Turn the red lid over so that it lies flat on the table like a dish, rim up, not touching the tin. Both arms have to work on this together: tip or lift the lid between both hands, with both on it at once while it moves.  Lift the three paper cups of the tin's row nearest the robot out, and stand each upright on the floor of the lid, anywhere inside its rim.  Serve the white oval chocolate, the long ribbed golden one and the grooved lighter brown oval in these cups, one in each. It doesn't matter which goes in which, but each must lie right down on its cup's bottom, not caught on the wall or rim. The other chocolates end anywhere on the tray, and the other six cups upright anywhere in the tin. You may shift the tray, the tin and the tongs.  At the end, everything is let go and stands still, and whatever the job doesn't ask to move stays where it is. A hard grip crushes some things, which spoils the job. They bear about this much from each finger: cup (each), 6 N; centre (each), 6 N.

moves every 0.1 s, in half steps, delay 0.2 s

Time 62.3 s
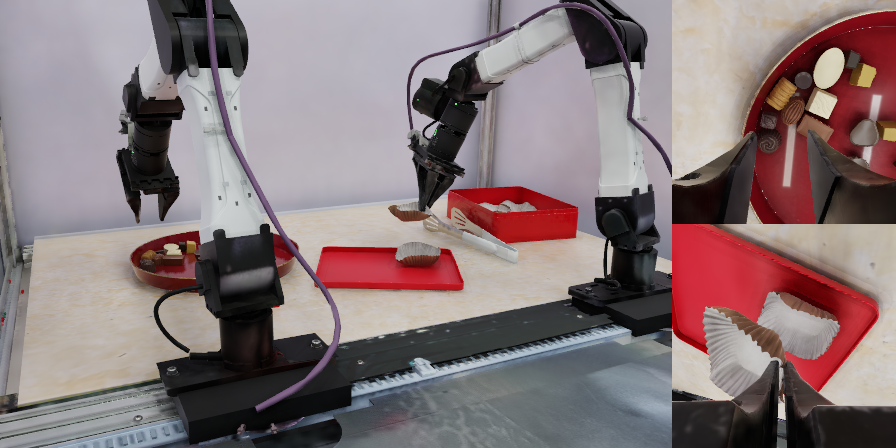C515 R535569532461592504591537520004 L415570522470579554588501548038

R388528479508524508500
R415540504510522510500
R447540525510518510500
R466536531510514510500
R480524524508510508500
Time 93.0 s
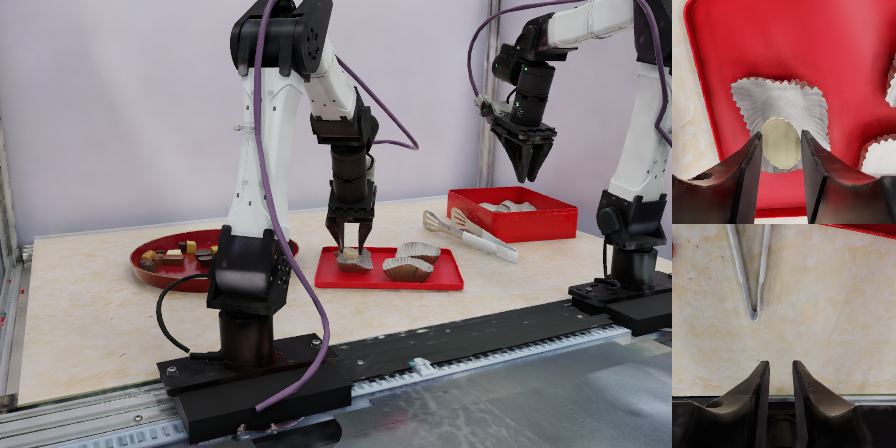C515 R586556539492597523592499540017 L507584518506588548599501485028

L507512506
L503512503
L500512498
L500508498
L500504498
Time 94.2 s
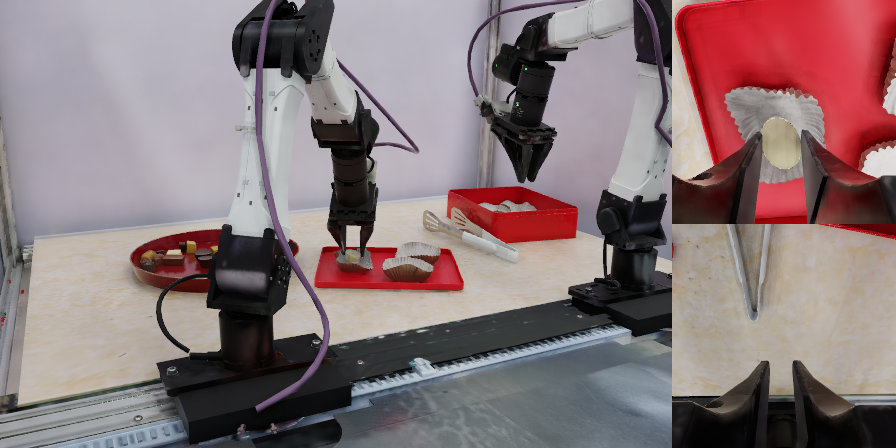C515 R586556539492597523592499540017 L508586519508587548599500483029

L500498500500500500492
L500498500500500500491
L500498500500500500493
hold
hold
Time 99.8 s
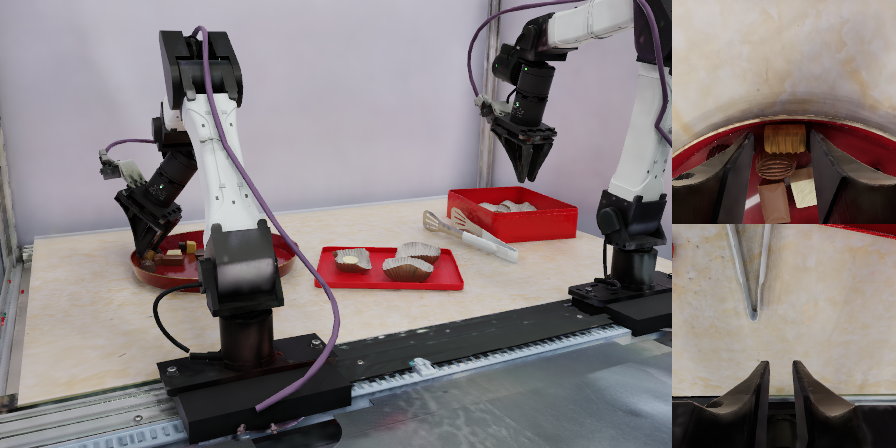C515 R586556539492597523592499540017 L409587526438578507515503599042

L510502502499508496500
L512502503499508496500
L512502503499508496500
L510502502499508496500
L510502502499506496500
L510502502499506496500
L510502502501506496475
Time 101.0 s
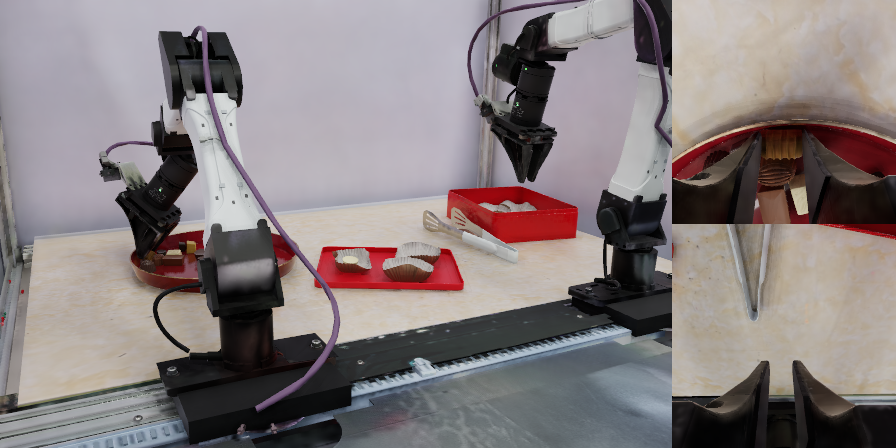C515 R586556539492597523592499540017 L409588526437577509518503598030

L508486500501500496490
L510476500
L510456500502502492490
L508434500504502491490
L508400493505512495490
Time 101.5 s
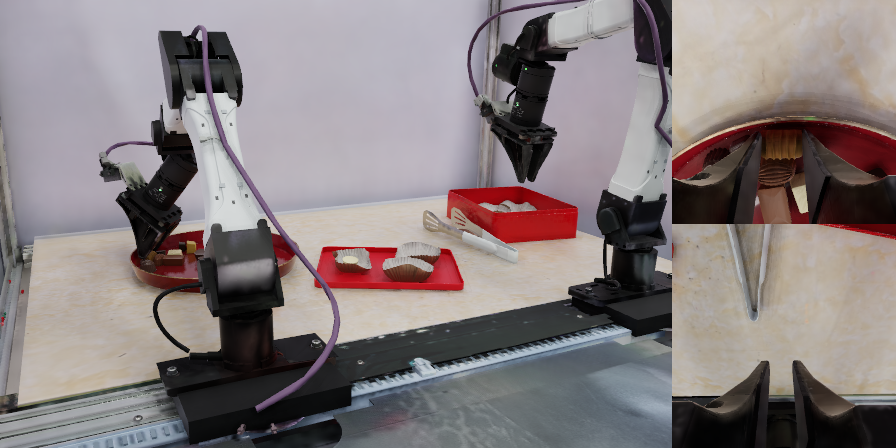C515 R586556539492597523592499540017 L410588526439579509519503598030

L506366491508522500490
L552368497511538505490
L598392501510548508490
L646442506507556508490
L677476525505562507490
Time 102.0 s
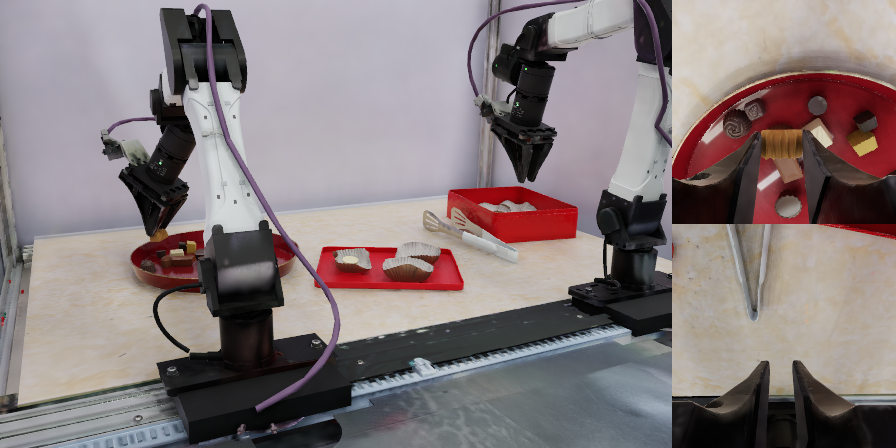C515 R586556539492597523592499540017 L417575522447583517531501595030

L680488538509562506490
L669484540513558507490
L663474542517554508490
L664466545521554507490
L670466546521554505490
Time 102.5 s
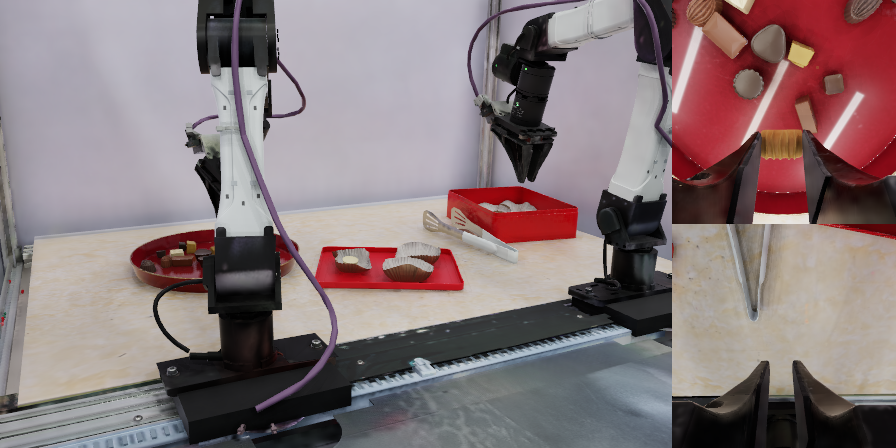C515 R586556539492597523592499540017 L454574521460586532567504574030

L673470542520554504490
L673472542518552502490
L675474543518552502490
L678474548518552500490
L682476555518554500490
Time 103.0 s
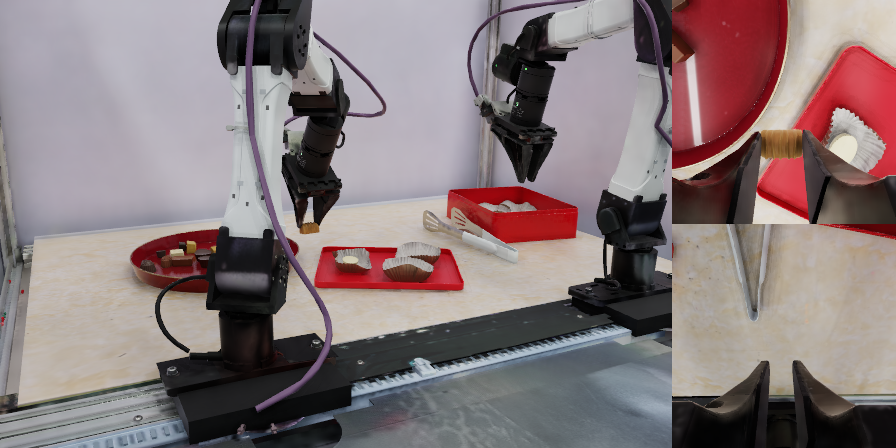C515 R586556539492597523592499540017 L490573521476585547591502542030

L684480555517552498490
L683482553517552498490
L653496548515544497490
L624510542515536499490
L573524539513520499490
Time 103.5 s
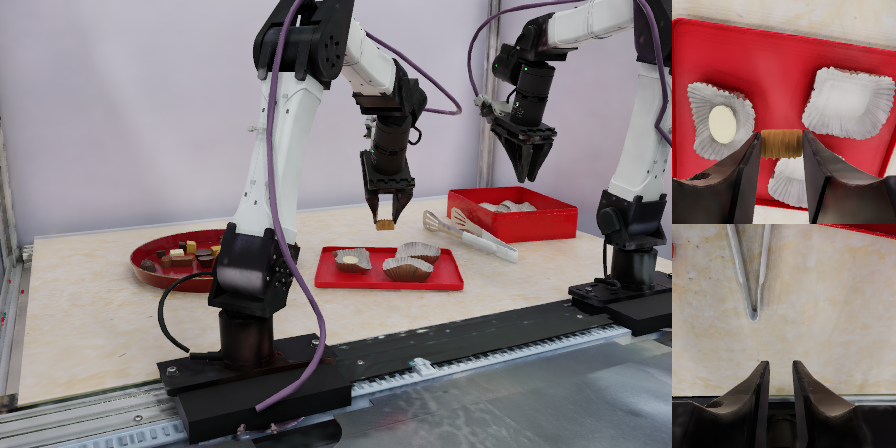C515 R586556539492597523592499540017 L522572523495584554600501509030

L544526541515508497490
L523510544517500496490
L517494543517498496490
L512492538515496495490
L509496535513496497490
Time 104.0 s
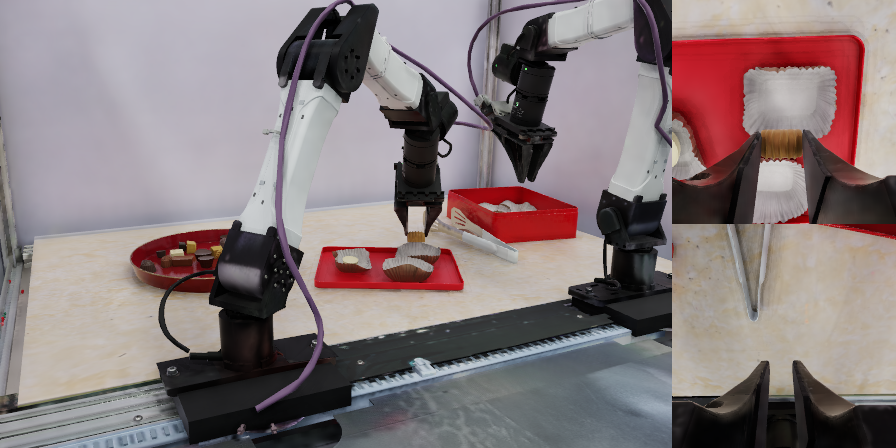C515 R586556539492597523592499540017 L537577524504584554600501491030

L507496534513496497490
L507496532513496497490
L508496530513496499490
L505494526511496498490
L500492518508496500490
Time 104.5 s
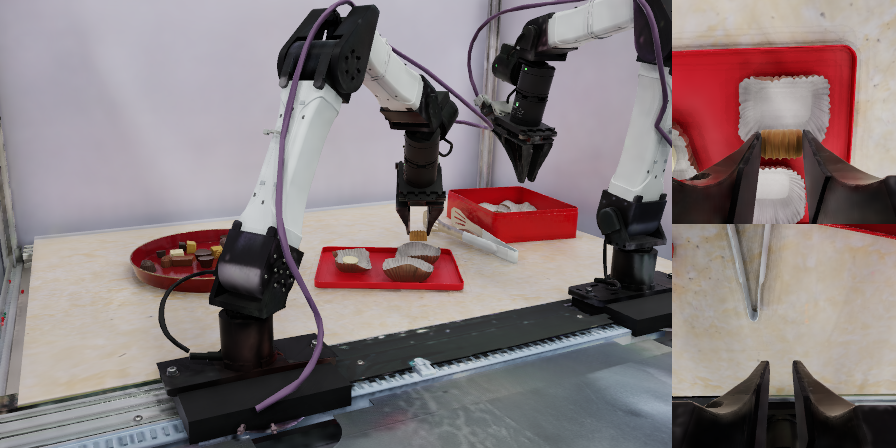C515 R586556539492597523592499540017 L538577525505583555600500490030

L497490514506496501490
L496488509
L497490505
L499492504
hold
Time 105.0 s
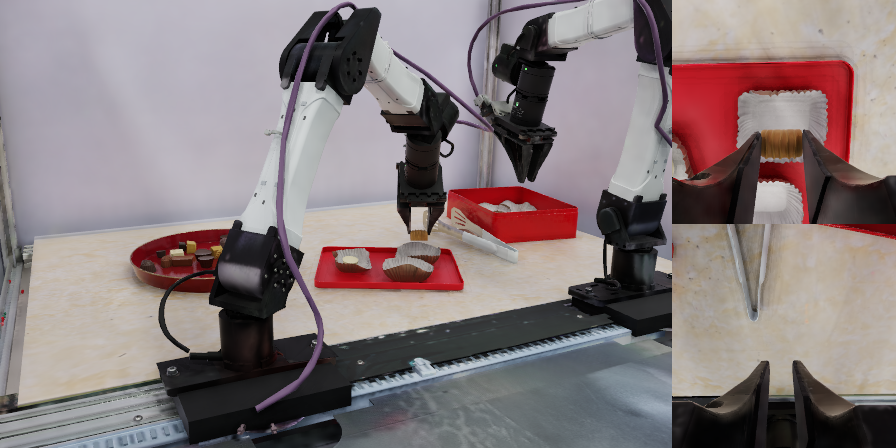C515 R586556539492597523592499540017 L539578528505581558600500492030

hold
L499502496
L497504493
L497504493
L497504493
L497504493
L499504496
L499504496
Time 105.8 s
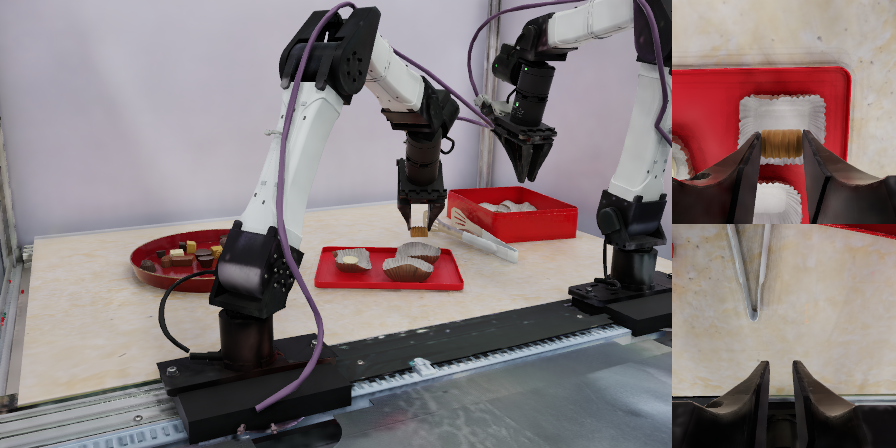C515 R586556539492597523592499540017 L539576529505580559600500492030

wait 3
L500512498
L502522500
L502534500
L502544500
L502550500
L502550500
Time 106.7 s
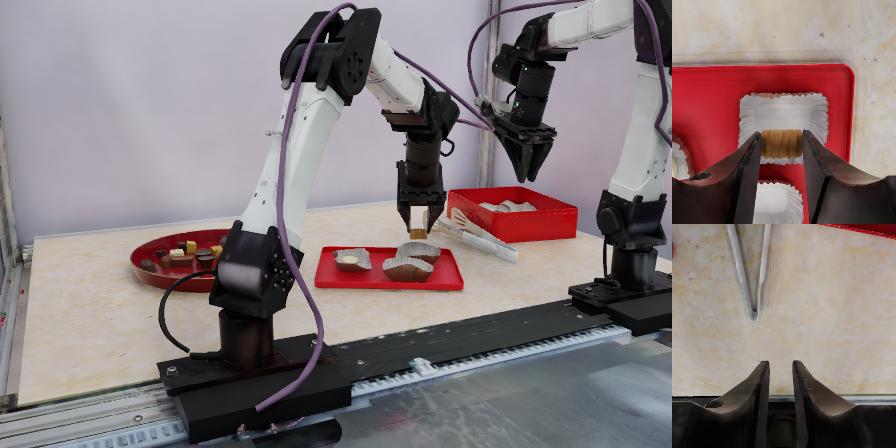C515 R586556539492597523592499540017 L539578528504581559600501492030

L503542503
L505536505
L505526505
L503518505
L502514502
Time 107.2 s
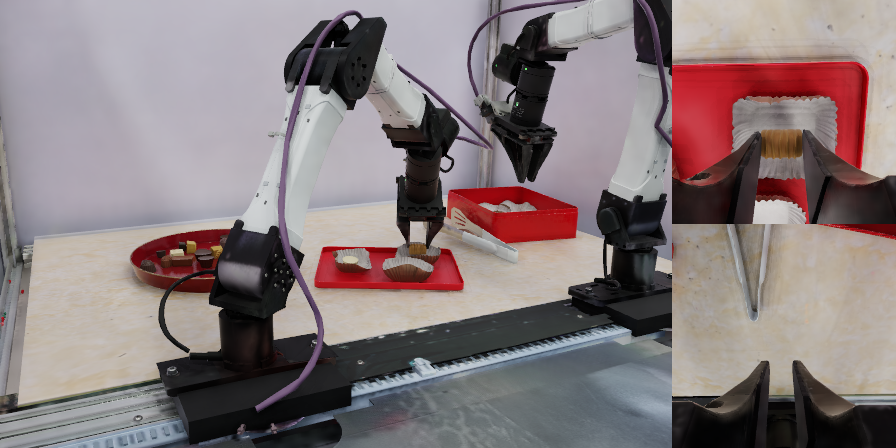C515 R586556539492597523592499540017 L539585528504582558600501492030

L502512500
L500512500
L500512498
L500510498
L502506500
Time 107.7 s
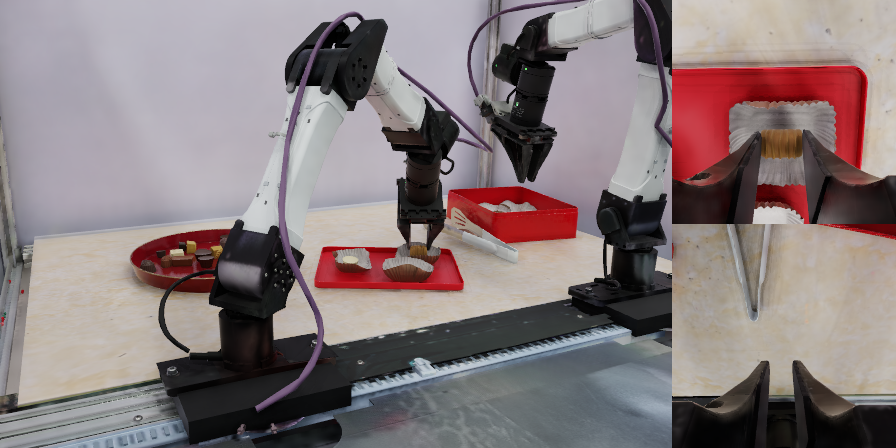C515 R586556539492597523592499540017 L539586528504581558600501492030

L503500503
hold
hold
hold
hold
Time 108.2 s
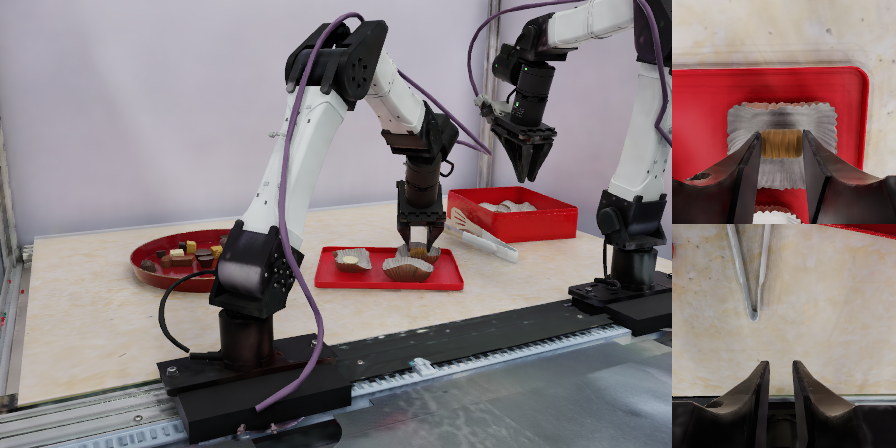C515 R586556539492597523592499540017 L539587529504581559600500492030

L500502498498498500514
hold
hold
L500498500500500500492
L500496500500500500491
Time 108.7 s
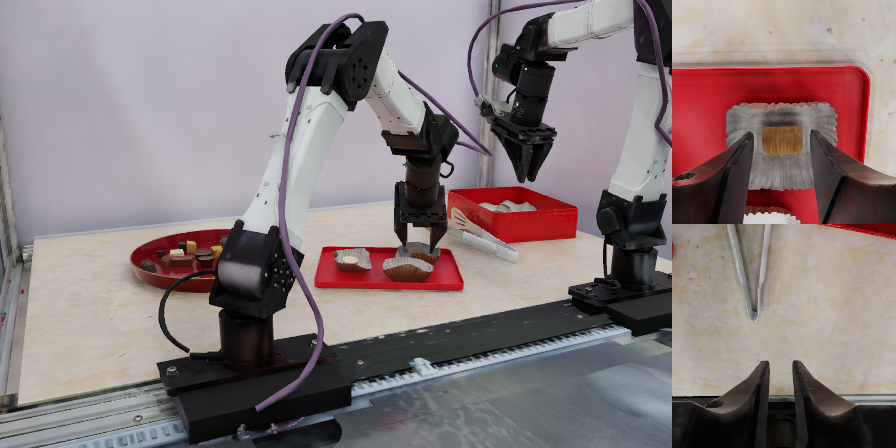C515 R586556539492597523592499540017 L539587528504581559600500493042

L500498500500500500493
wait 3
L500484500
L500470500
L500442500
L502414502
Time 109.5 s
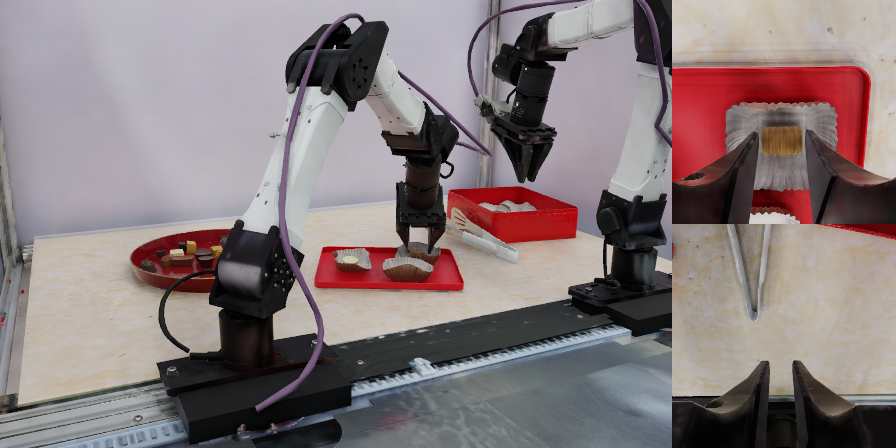C515 R586556539492597523592499540017 L539587528504581558600500493035

L471390500
L440376493501498496500
L385396483497496497500
L343424477494496499500
L319464466489498502466
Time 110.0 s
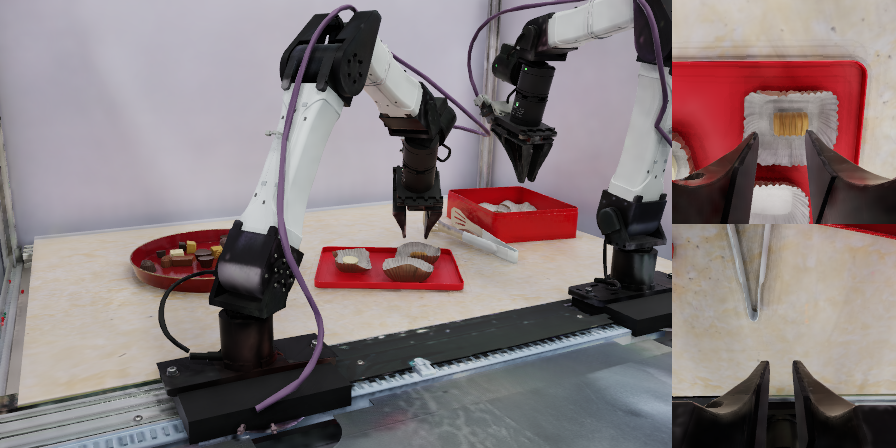C515 R586556539492597523592499540017 L535577528503582557600500494035

L317494457485502503466
L331500458485508503478
L339494460488510499500
L340486463490512500500
L340484463492512498500
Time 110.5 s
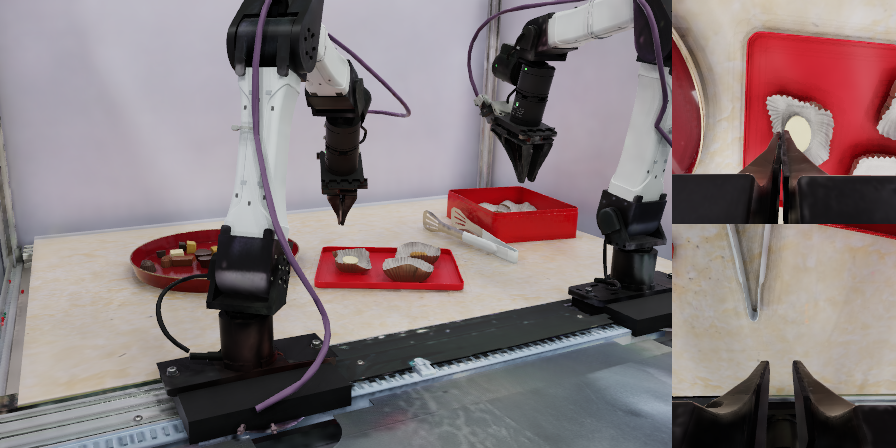C515 R586556539492597523592499540017 L499573524497586551600501504000

L341486461490512500500
L343492459490512500500
L346494458488514499500
L347492460488514497500
L352490465490516498500
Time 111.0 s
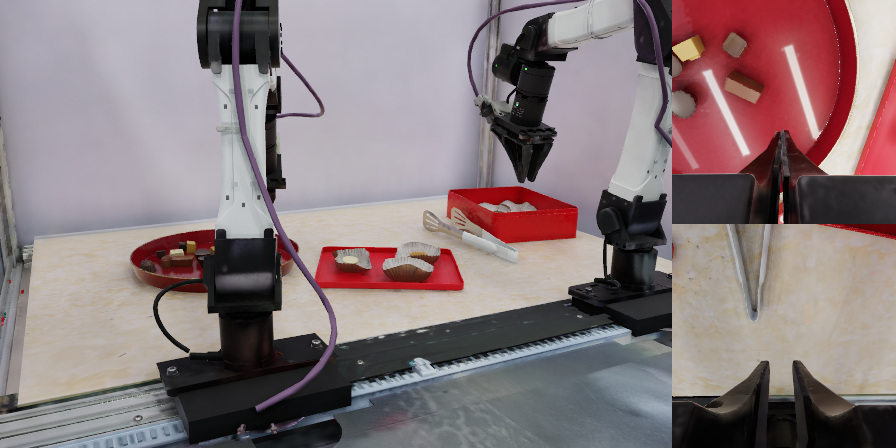C515 R586556539492597523592499540017 L463573519494589545600502510000

L356490476490516498500
L391514484491516496500
L425536489491516496500
L468560497495518495500
L492570507499516496500
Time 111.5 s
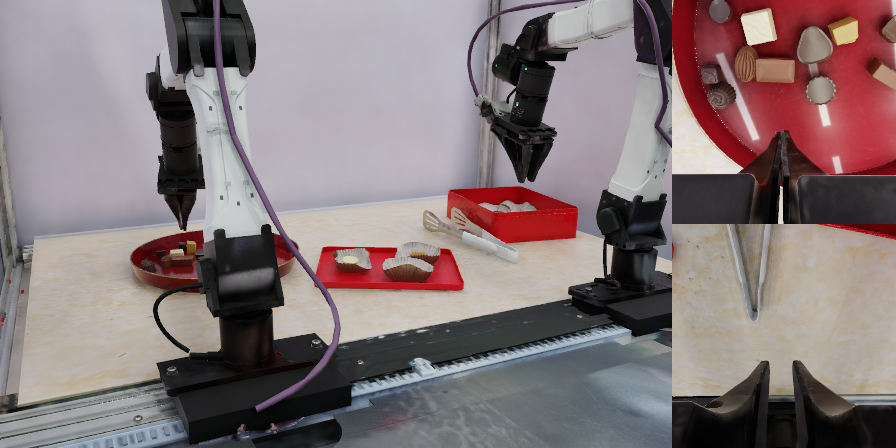C515 R586556539492597523592499540017 L431574513491592539599504512000

L505562515503514497500
L509560516505512497500
L509550514507510497500
L507544514507510497500
L508528512507510497500
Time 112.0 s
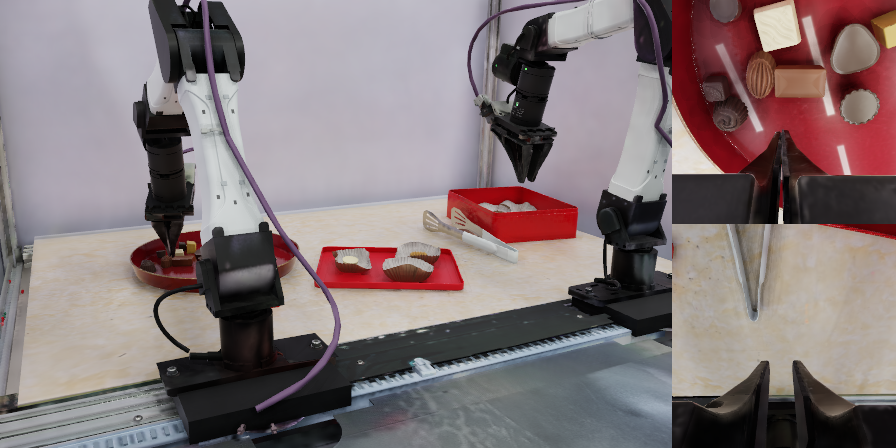C515 R586556539492597523592499540017 L428585512494594534600503509000

L510516512507510497500
L510508510505508497500
L513506507505508495500
L512506513503508495500
L512506521503508495500
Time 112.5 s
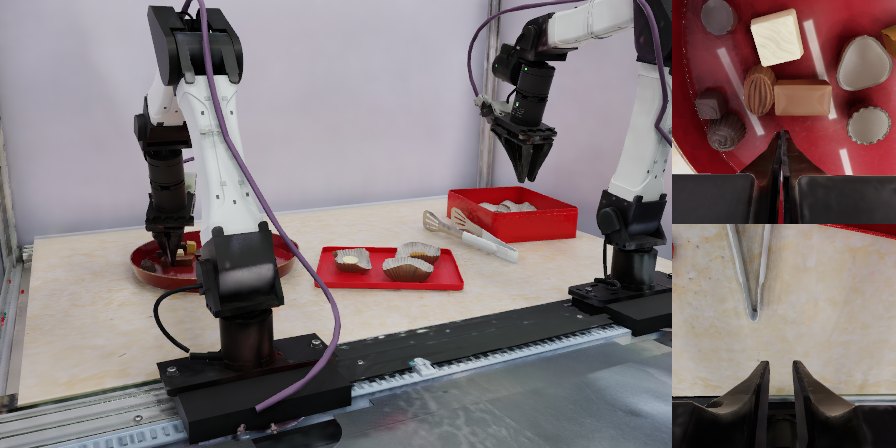C515 R586556539492597523592499540017 L427589513493593536600504508000

L511504533503508497500
L507500544504506499500
L504488556506506499500
L508490555504506499500
L508490549
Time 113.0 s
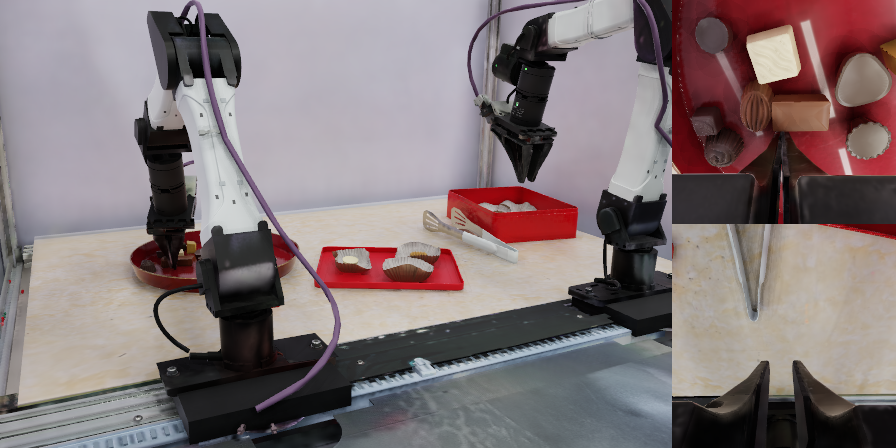C515 R586556539492597523592499540017 L428591516495593536600503507000

L508490539
L509492523
L510492510
L509494504
L509494504
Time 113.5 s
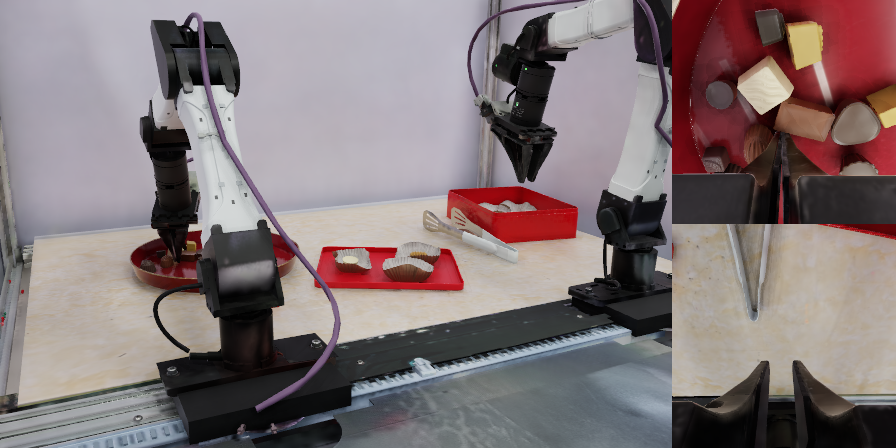C515 R586556539492597523592499540017 L427591524495592538600504505000

L508478500
L509462498
L499444494501500496531
L492428490502500498531
L474438490504500499527
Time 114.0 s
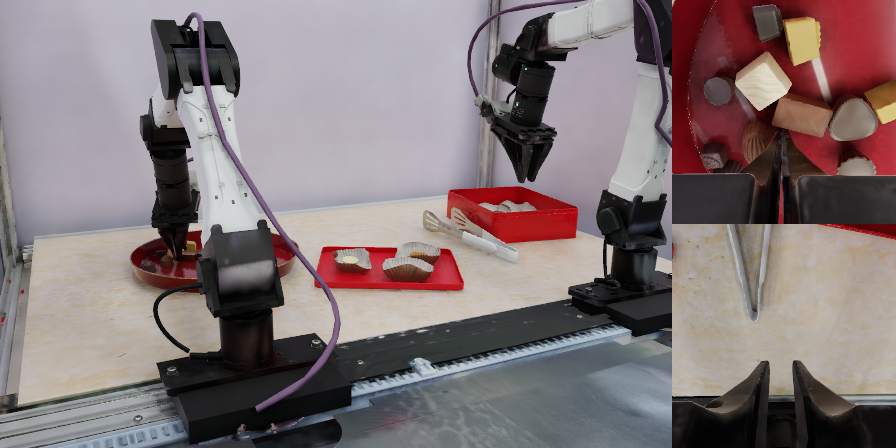C515 R586556539492597523592499540017 L428590523496593537600503505000

L459448491
L461468491506500499500
L471486493506502501500
L490492500504504501500
L501492504504506501500
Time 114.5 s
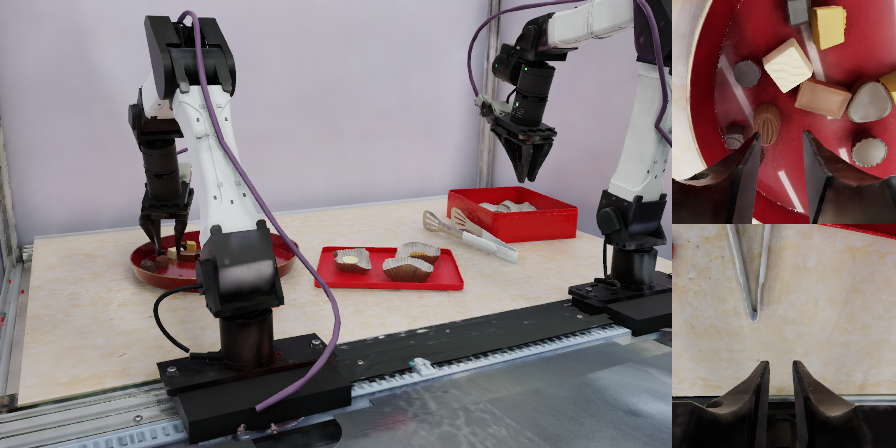C515 R586556539492597523592499540017 L424586522496593536600502507031

L503492505504506499500
L503492505504506499500
L501492504504506499500
L503492505504506499500
L501492504504504501500
L502494502
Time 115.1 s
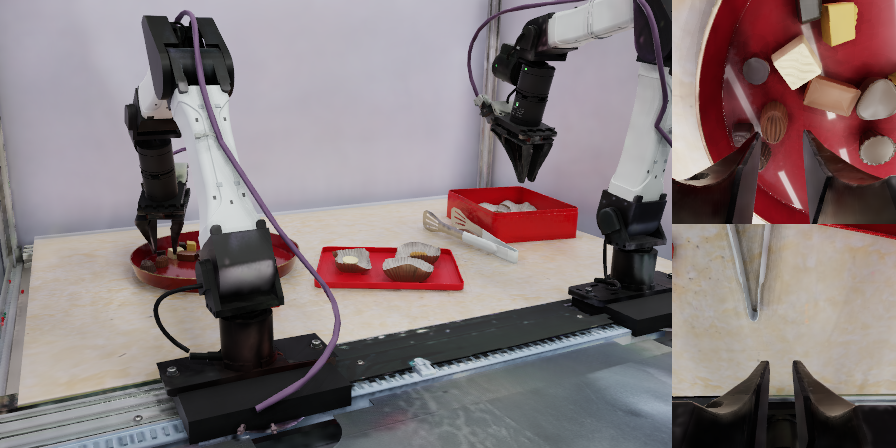C515 R586556539492597523592499540017 L422586521496593536600502507031

L500494502
L500494502
L500494500
L500494498
L500494498
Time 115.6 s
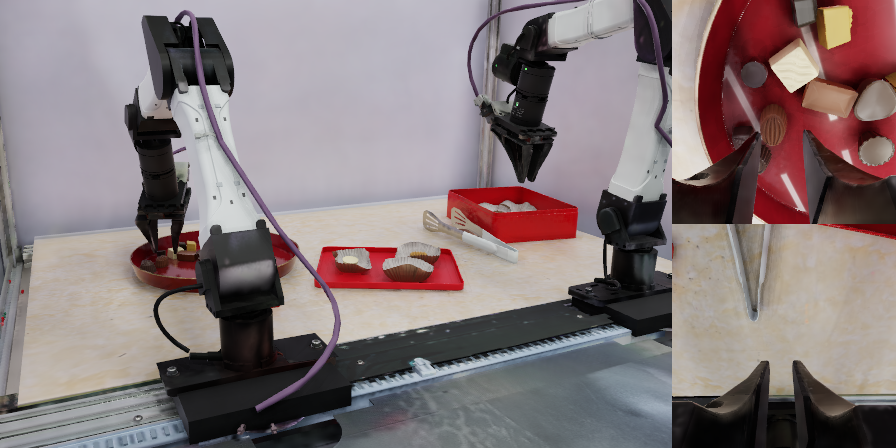C515 R586556539492597523592499540017 L423586522497593537600502505031

L500492500
L500490502
L500492502
L500496500
L498500500
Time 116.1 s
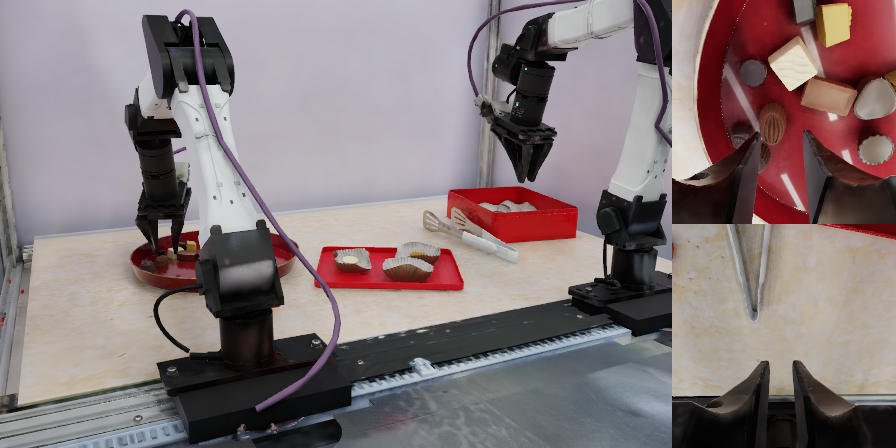C515 R586556539492597523592499540017 L423585522497593537600502505031

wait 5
L498504502
L493504505498500502500
L490504506497502503500
L486504509
L486504509
L489508506
L492520500493500503500
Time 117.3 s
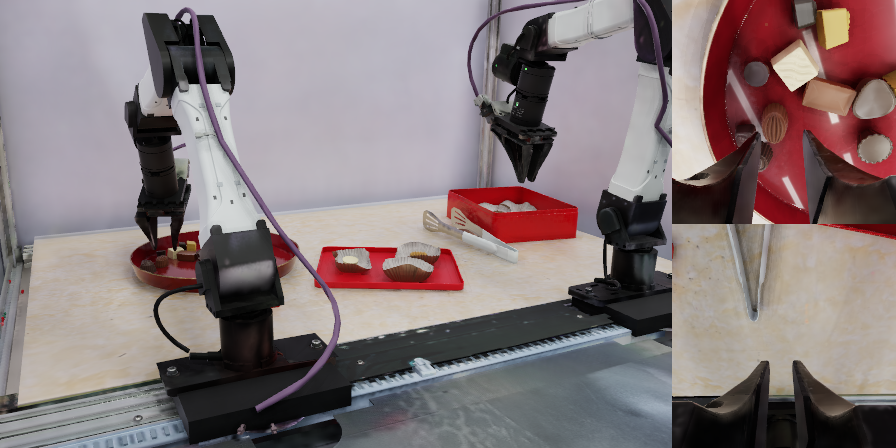C515 R586556539492597523592499540017 L422584522496592538600502505031

L493530496492500500500
L493538496492500500500
L493546496492500500500
L493548496493500503500
L492548498493500503500
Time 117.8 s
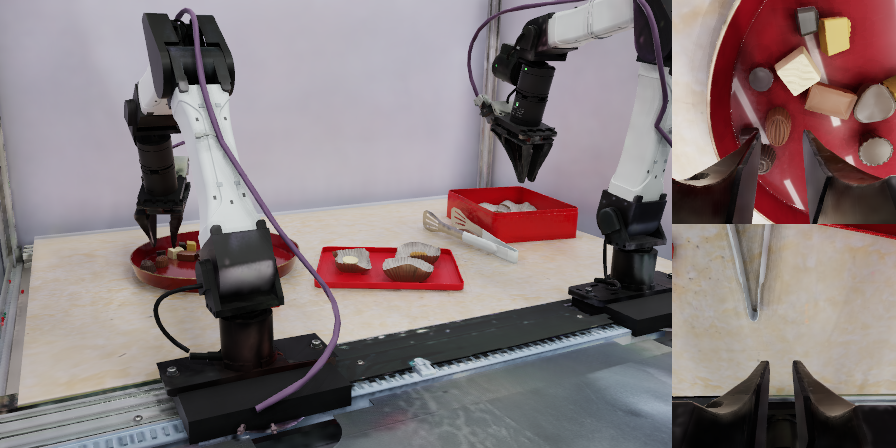C515 R586556539492597523592499540017 L422584523496592539600503504031

L493544496493500503500
L495540495493500503500
L496536489491500502500
L495534485491500502500
L496532481491498504500
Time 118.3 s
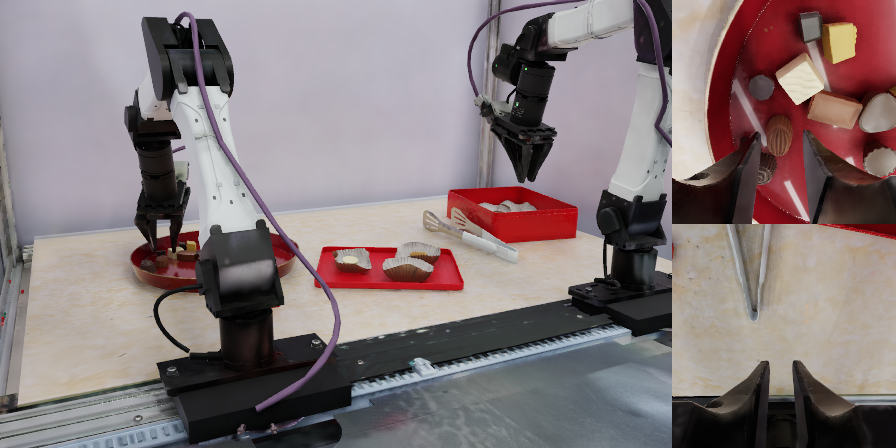C515 R586556539492597523592499540017 L421586524495592540600503504031

L495530478491498504500
L496526483491500504500
L492516490495500505500
L493512494497500505500
L493512494
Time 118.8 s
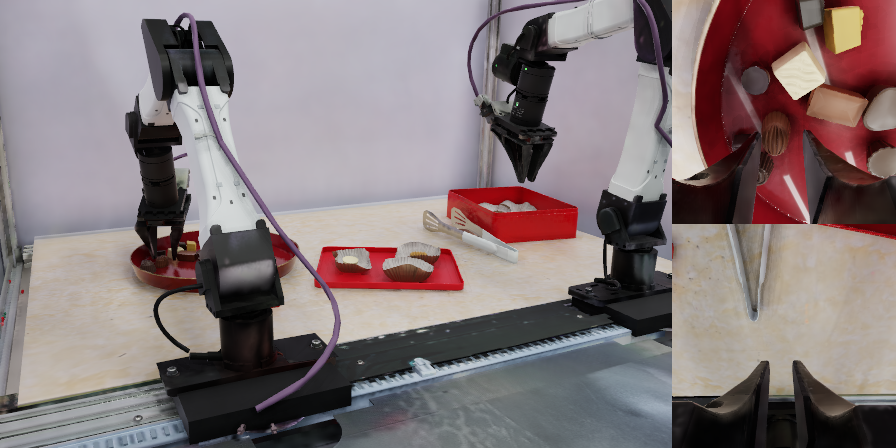C515 R586556539492597523592499540017 L422589522495593537600503504031

L493512494
L493510494
L493510496
L497510497
L498508498
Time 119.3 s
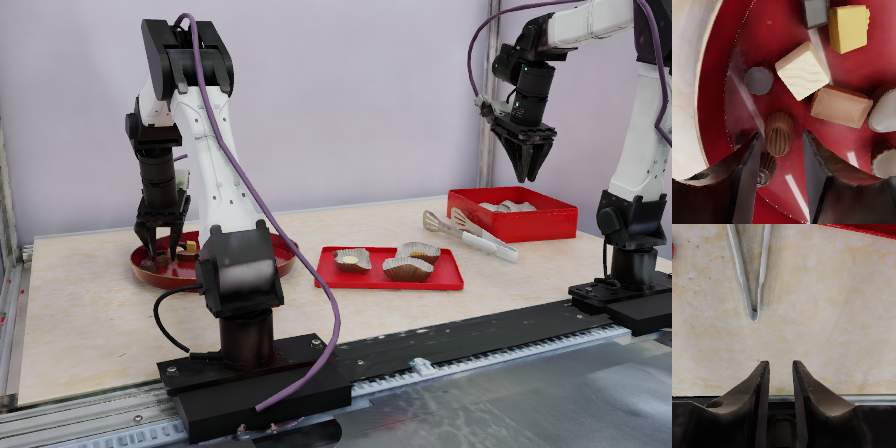C515 R586556539492597523592499540017 L421589522494593537600505505031

L500508498
L501508496
L501508496
L501508496
L503506497
L503506497
L503506497
L501506496
L503506497
L503506497
L502506498
L502504498
L501504496
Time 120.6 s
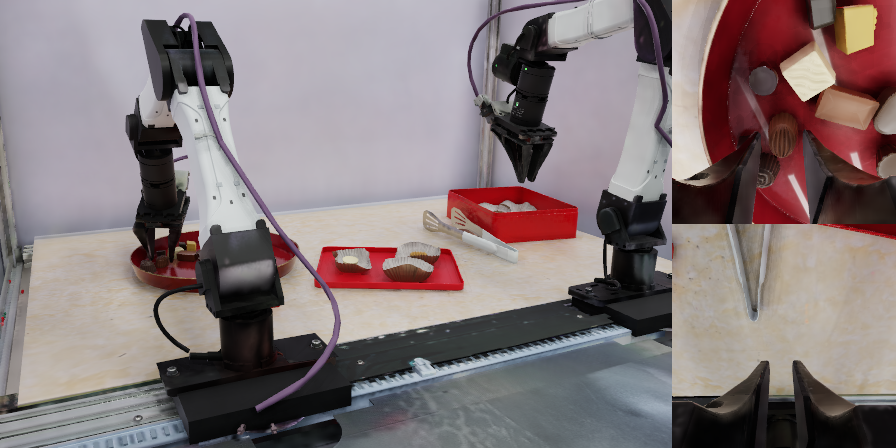C515 R586556539492597523592499540017 L421590522492593537600506504031

hold
hold
L500494500
L500494500
L500494500500500500483
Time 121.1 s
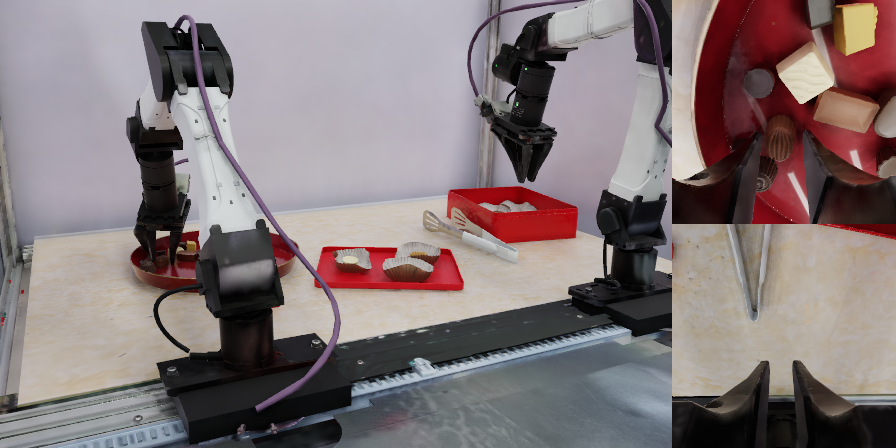C515 R586556539492597523592499540017 L421591521493593536600506504031

L500494500500500500483
L498494500500500500487
L498494500500500500493
L498494502500500500493
L498494502500500500493
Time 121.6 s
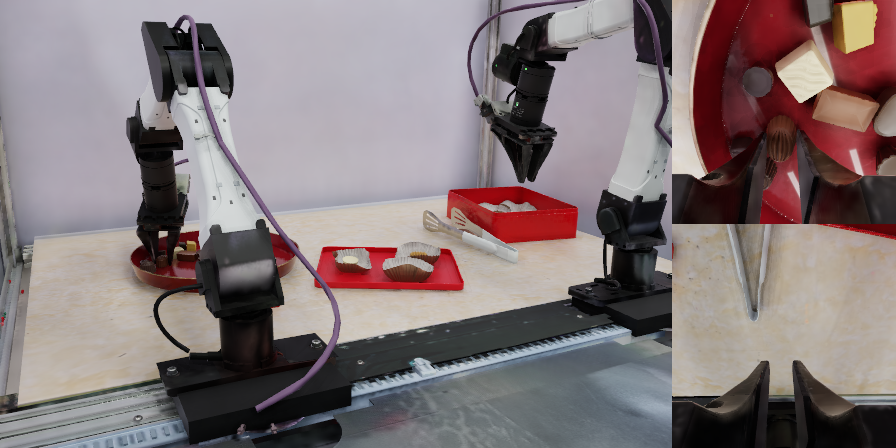C515 R586556539492597523592499540017 L421591521493593536600506504022

L498484502
L497474503502500498490
L497456505503502497490
L493438511507502495490
L496410507509512496490
L505392497511520494490
L553392483509542496490
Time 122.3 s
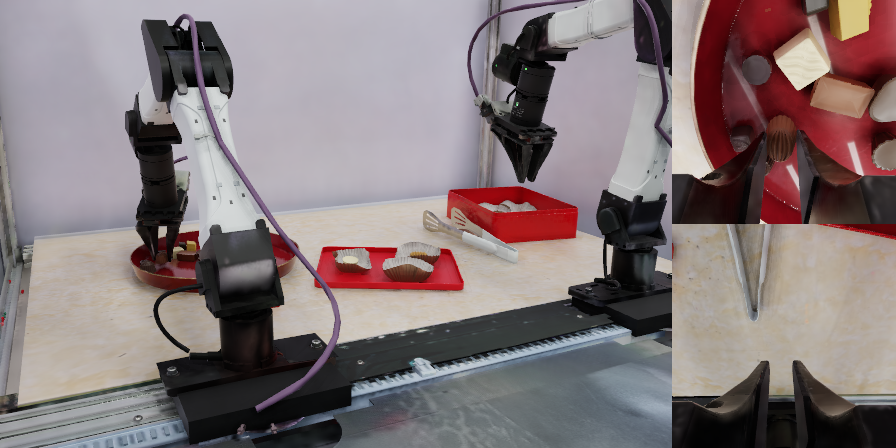C515 R586556539492597523592499540017 L421588520495594533600504503022

L595392478511558496490
L643412483513572497490
L682446483509580496490
L702476483506584493490
L698490483506582493490
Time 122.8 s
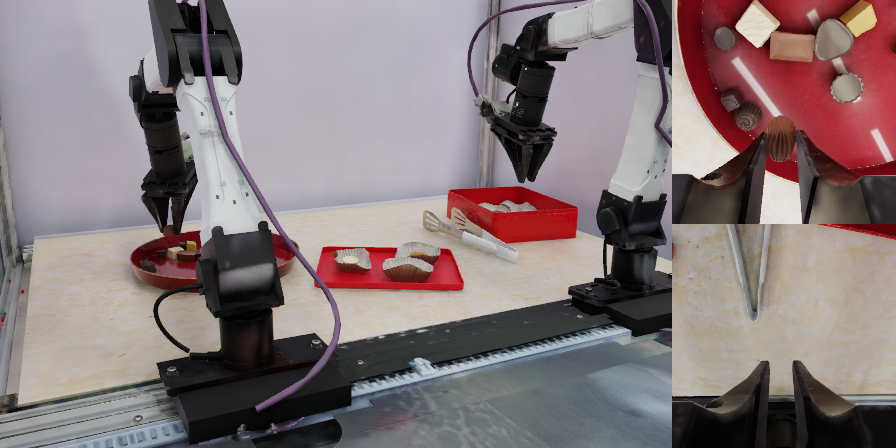C515 R586556539492597523592499540017 L427575516502594534599504484022

L688488482508578493490
L682482483510576494490
L683478487511576494490
L685480486510576494490
L687482480506576493490
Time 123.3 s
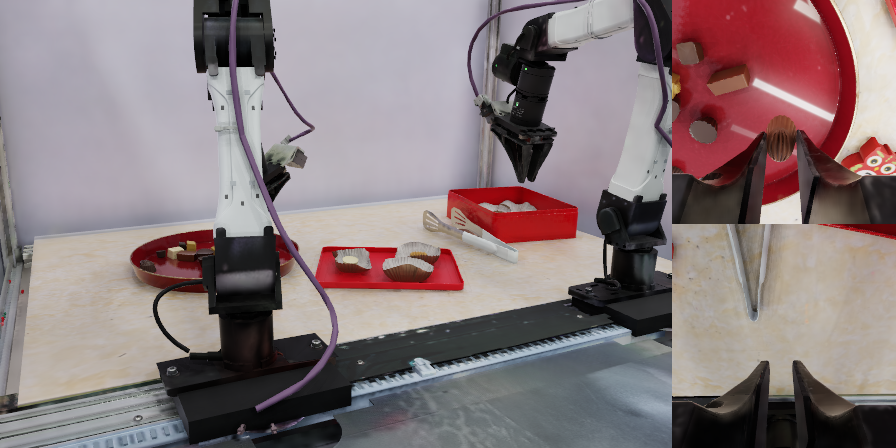C515 R586556539492597523592499540017 L467575511520595525575502434022

L686484476504576491490
L684484473504574491490
L685484480504574491490
L678490484502570490490
L672494483500568492490
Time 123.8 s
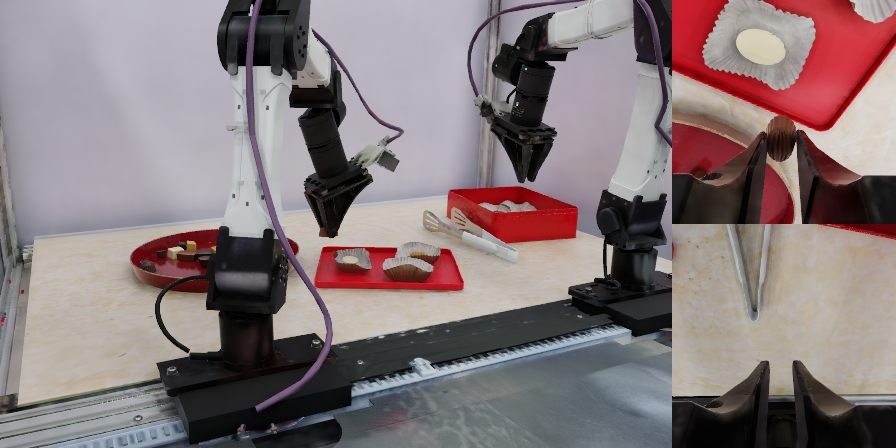C515 R586556539492597523592499540017 L498574507529594515539502408022

L637510483498556491490
L608522485498546491490
L564532488498528491490
L536532494497514493490
L524516501500506492490
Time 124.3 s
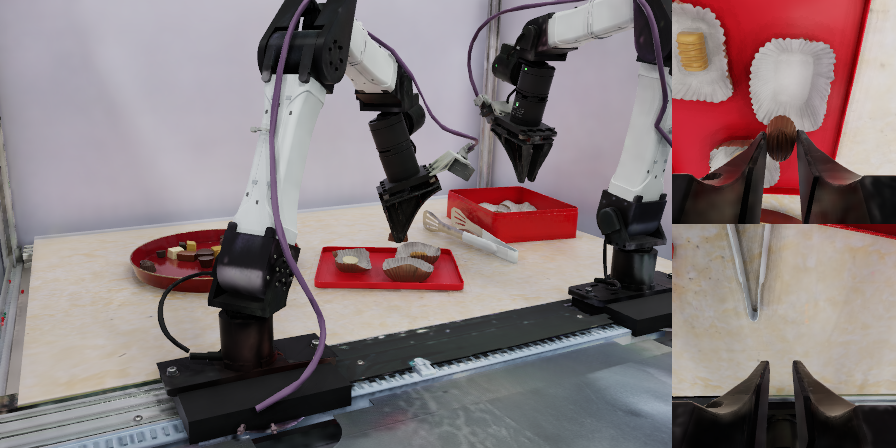C515 R586556539492597523592499540017 L528576503533594501497502400022

L522508503502504490490
L518506502500504490490
L516504502500502490490
L516506500500502492490
L519506498500502492490
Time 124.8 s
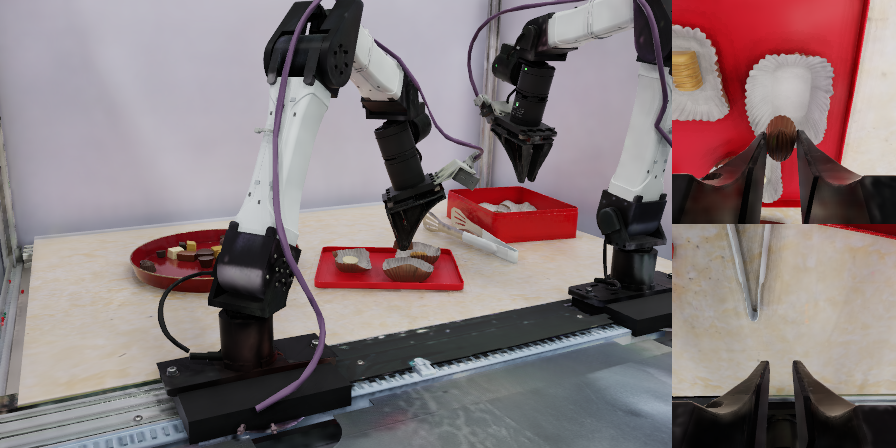C515 R586556539492597523592499540017 L530579504533594500493502400022

L515506497498502491490
L511504498497502493490
L507502497
L504502499
L500500498
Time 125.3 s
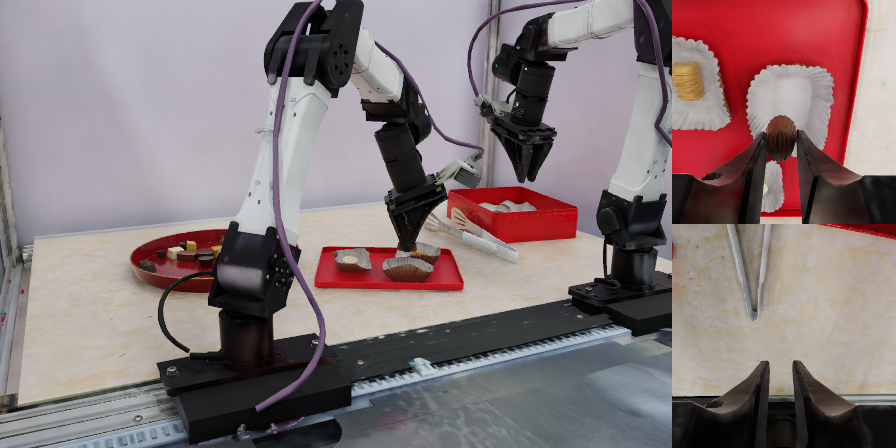C515 R586556539492597523592499540017 L532580504536593499493502400022

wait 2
L499508496500502500490
L502518492500506500490
L502528490498508498490
L504532493499508496490
L507534497501506496490
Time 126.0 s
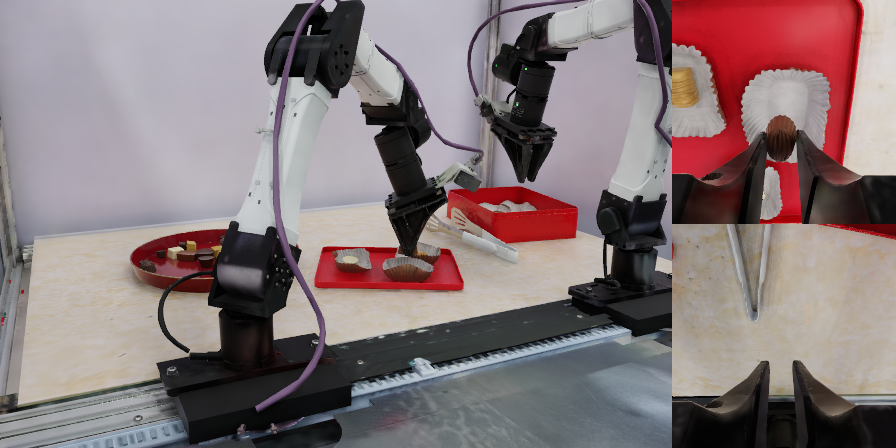C515 R586556539492597523592499540017 L532581503537593498491501400022

L506536501
L505530505
L505526507
L505516507
L503506505
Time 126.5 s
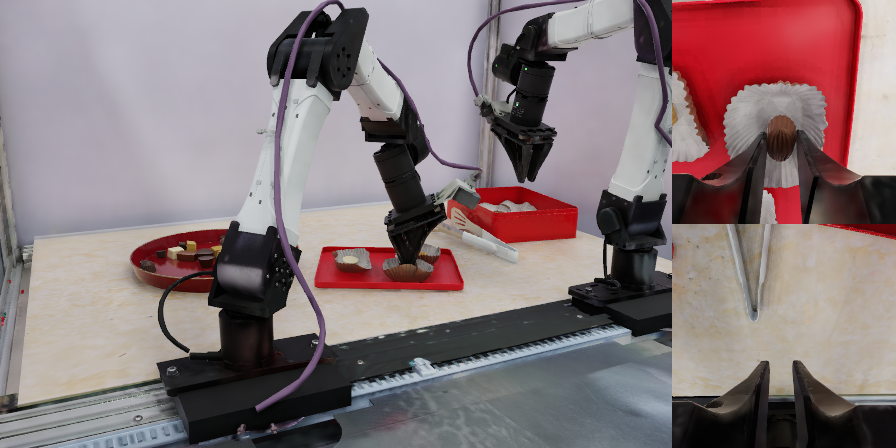C515 R586556539492597523592499540017 L532588501538592496488500401022

L503502505
hold
hold
hold
hold
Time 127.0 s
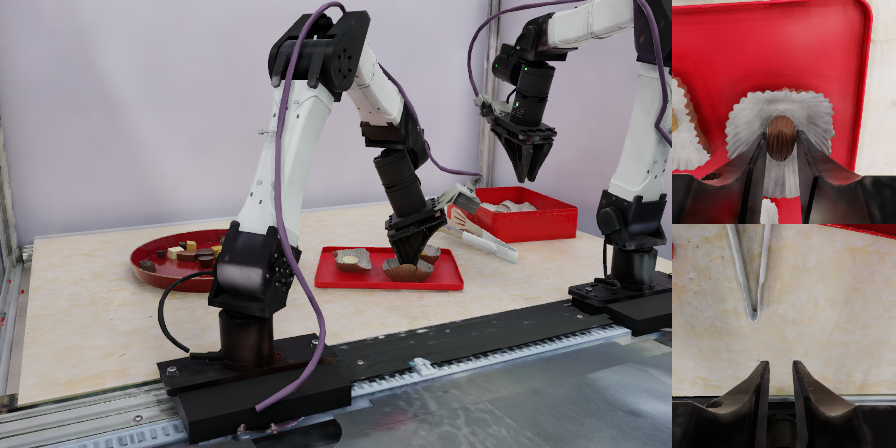C515 R586556539492597523592499540017 L532590502538592497488501401022

L500498500500500500514
L500500500500500500505
hold
L500498500500500500495
hold
